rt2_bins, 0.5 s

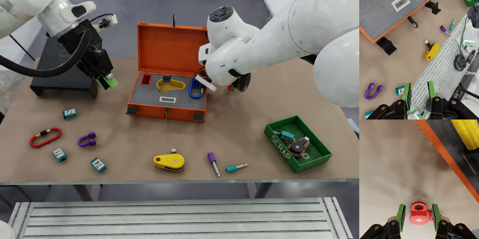R 637 -206 32, 22 -25 -94, 75 66 0, 44. L 436 184 215, -31 -51 -80, -47 -65 59, 28. Camera -135 12 713, 66 -3 -75, -2 -100 2

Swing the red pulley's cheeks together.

0 130 125 118 128 128 128 116 128 128 128 128 128 128 166
